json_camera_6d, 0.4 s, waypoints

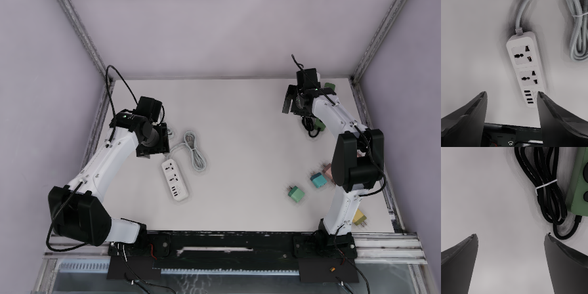R 296 -137 1021, 13 -13 98, 98 18 -11, 69. L -215 19 902, -3 16 99, 99 -12 5, 50. Camera 945, -3 -49 -87
{"right": {"position": [0.296, -0.137, 1.021], "rotation": [0.159, -0.976, -0.146, 0.978, 0.176, -0.111], "gripper": 0.069}, "left": {"position": [-0.215, 0.019, 0.902], "rotation": [-0.122, -0.981, 0.151, 0.992, -0.117, 0.046], "gripper": 0.050}}

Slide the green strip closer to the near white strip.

{"right": {"position": [0.426, -0.183, 1.069], "rotation": [0.277, -0.958, -0.079, 0.938, 0.287, -0.194], "gripper": 0.068}, "left": {"position": [-0.215, 0.019, 0.902], "rotation": [-0.122, -0.981, 0.153, 0.992, -0.116, 0.046], "gripper": 0.048}}
